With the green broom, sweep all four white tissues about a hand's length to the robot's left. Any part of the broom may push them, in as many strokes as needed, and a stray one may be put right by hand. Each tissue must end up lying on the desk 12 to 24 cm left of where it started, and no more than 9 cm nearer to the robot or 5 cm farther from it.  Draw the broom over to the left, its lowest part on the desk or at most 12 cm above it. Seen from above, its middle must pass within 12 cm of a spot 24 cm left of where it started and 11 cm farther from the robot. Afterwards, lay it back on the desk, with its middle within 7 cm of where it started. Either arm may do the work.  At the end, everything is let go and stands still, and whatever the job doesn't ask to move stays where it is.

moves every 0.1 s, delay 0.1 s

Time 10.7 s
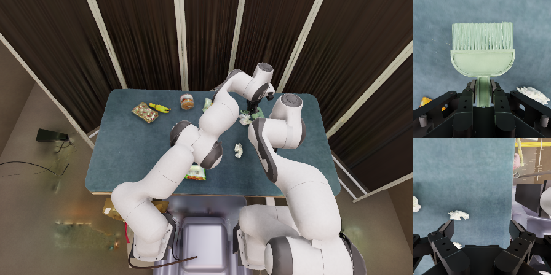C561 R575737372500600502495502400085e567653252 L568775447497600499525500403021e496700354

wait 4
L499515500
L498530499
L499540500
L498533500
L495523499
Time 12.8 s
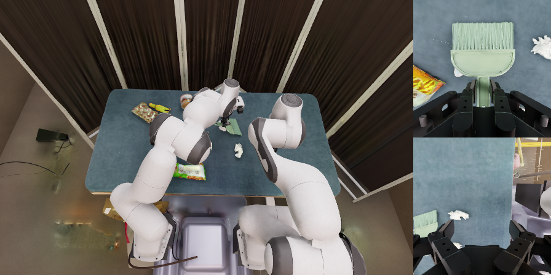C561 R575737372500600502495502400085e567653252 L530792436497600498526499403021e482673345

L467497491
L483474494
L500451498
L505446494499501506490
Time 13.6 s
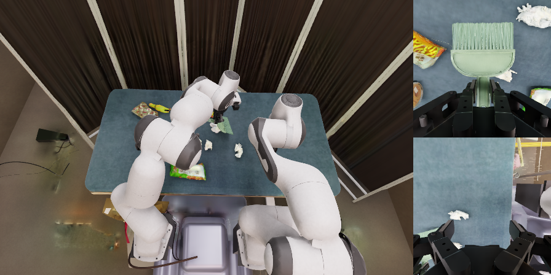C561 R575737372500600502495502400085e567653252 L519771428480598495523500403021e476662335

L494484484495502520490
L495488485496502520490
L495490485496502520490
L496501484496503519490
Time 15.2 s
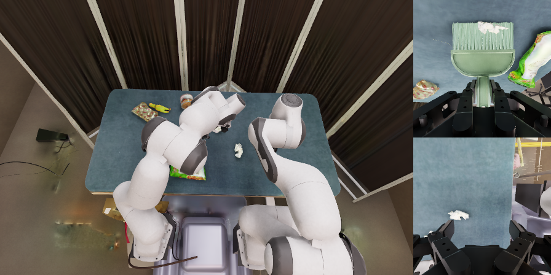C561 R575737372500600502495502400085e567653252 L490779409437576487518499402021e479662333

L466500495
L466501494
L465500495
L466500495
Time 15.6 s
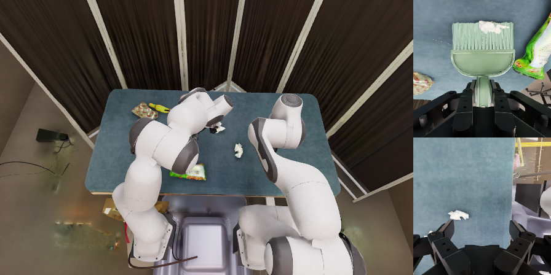C561 R575737372500600502495502400085e567653252 L474779407437576487518499402021e471657329

L466500494
L466499494
L465499494
L490491497
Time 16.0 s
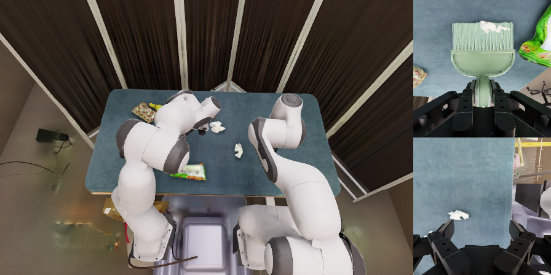C561 R575737372500600502495502400085e567653252 L461779404437576487518499402021e466654327

L515485499
L542474500
L547470498
L547468499
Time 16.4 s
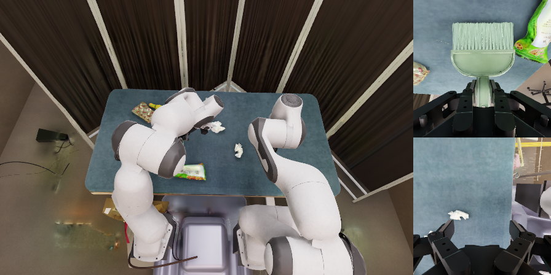C561 R575737372500600502495502400085e567653252 L469772403437577488517499401021e464652324

L546468499
L527482500
L509495501
L495504502
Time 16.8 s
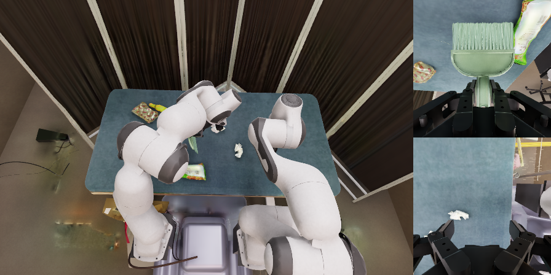C561 R575737372500600502495502400085e567653252 L484762401437577488517499401021e467652322

L498502503
L503498501
hold
hold
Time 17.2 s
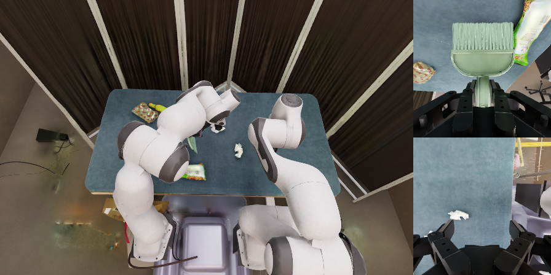C561 R575737372500600502495502400085e567653252 L483763402437577488517499402021e467653322

hold
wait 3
L515502499501502496490
L530504498502503491490
L539504496502503488490
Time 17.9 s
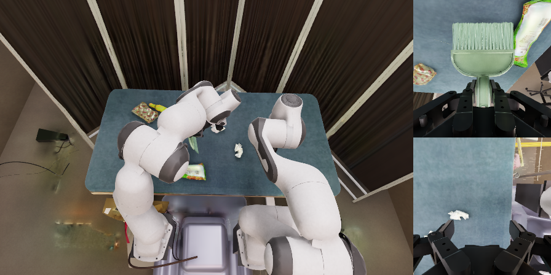C561 R575737372500600502495502400085e567653252 L487763402440579490516500401021e467652322

L535504496501502489490
L534506497500502489490
L535507497501503489490
L536507497501503489490
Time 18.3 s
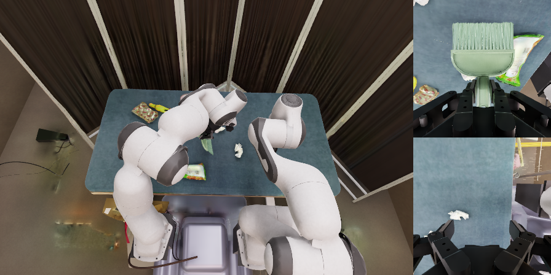C561 R575737372500600502495502400085e567653252 L502765400453588493512499401021e467652321

L535507498501503489490
L534508498501502489490
L535508498501502489490
L536509498501503490490
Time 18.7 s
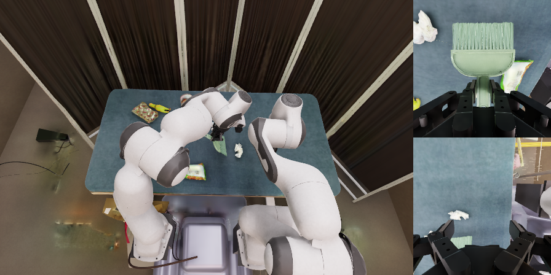C561 R575737372500600502495502400085e567653252 L517767399467594496508499400021e468652321

L536509498501503490490
L536509499501503490490
L535509499501502489490
L535508499501502489490
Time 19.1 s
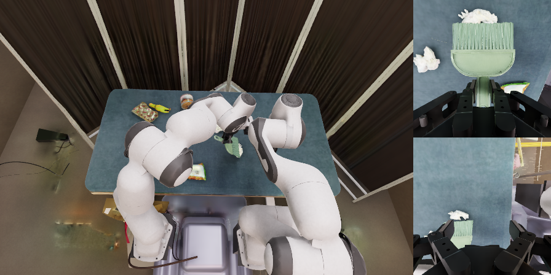C561 R575737372500600502495502400085e567653252 L532771398481598498504499400021e471654321

L534512499501503490490
L533515500501503491490
L526524500500501494490
L519529500500500496490
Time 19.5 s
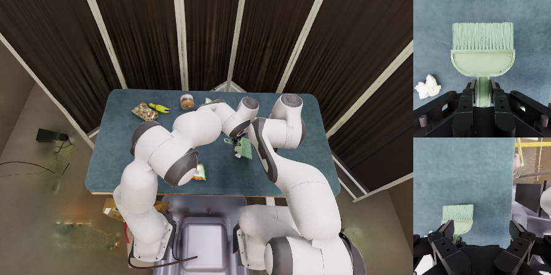C561 R575737372500600502495502400085e567653252 L546778397495600500500500400021e476657324

L508534501
L501534501
L483524500
L472512499
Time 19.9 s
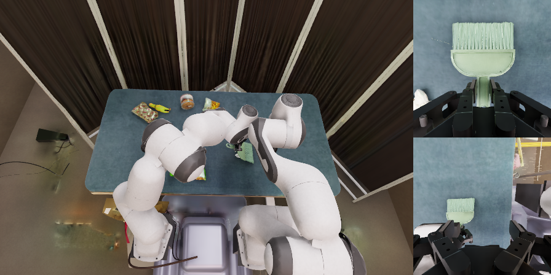C561 R575737372500600502495502400085e567653252 L547790397496600500500500400021e480660328

L464501499
L462500498
L465500498
L465500498
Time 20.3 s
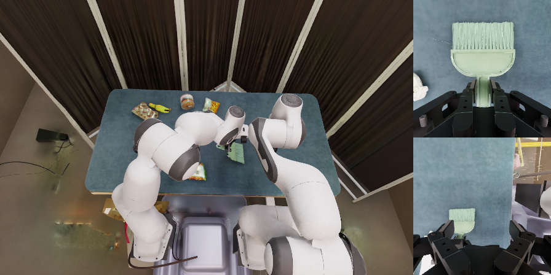C561 R575737372500600502495502400085e567653252 L533792397496600500500500400021e475657327

L464499498
L464499499
L464499499
L464499499
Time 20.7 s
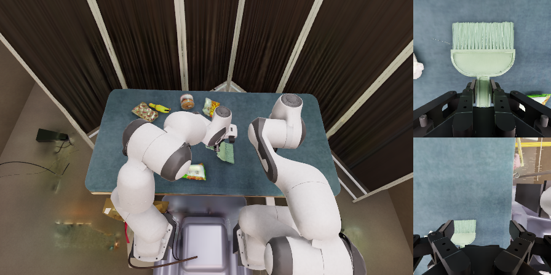C561 R575737372500600502495502400085e567653252 L519792397496600500500500400021e468654325

L465500499
L465499497
L465498497
L490489490
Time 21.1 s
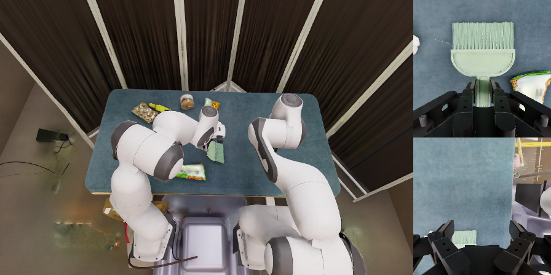C561 R575737372500600502495502400085e567653252 L503791397496600500500500400021e462651321

L517480484
L539472476
L537471475
L532472479
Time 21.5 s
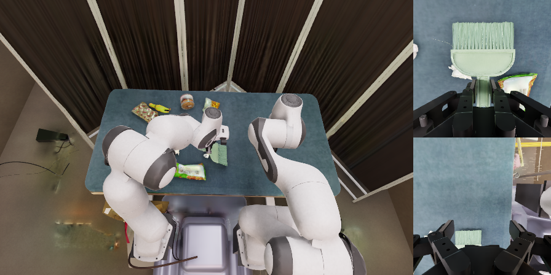C561 R575737372500600502495502400085e567653252 L512783390497600500500500400021e458648315

L534472478
L521484486
L505495496
L494503504
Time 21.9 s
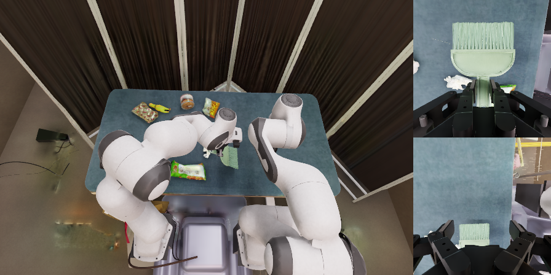C561 R575737372500600502495502400085e567653252 L522774382496600500500500400021e456647310

L498501502
L502500499
hold
hold
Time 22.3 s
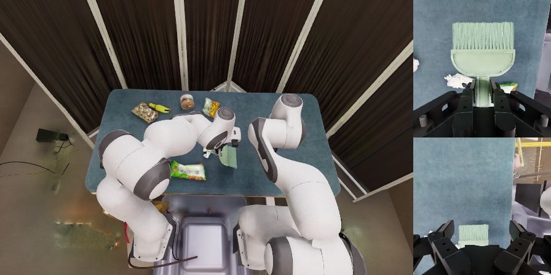C561 R575737372500600502495502400085e567653252 L522775383496600500500500400021e457647310

hold
L513507497499505495490
L526514494499510489490
L534520491498512486490
L532520492498512487490
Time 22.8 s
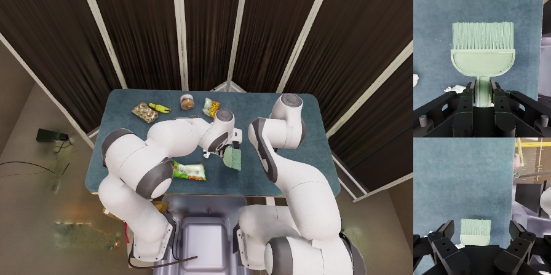C561 R575737372500600502495502400085e567653252 L528778381506600499491499400021e459648312

L526523495498509487490
L521529497498506486490
L514529498498505488490
L508529498498502486490
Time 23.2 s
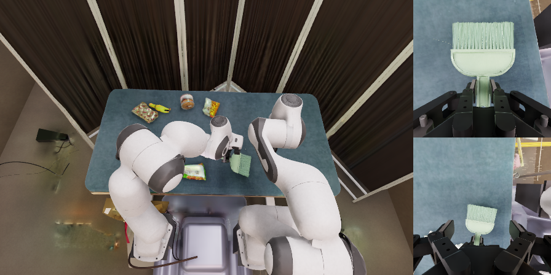C561 R575737372500600502495502400085e567653252 L537789379523597494478499402021e466651318

L505526499497500485490
L500522500498500489490
L501519501499501493490
L506512501500500494490
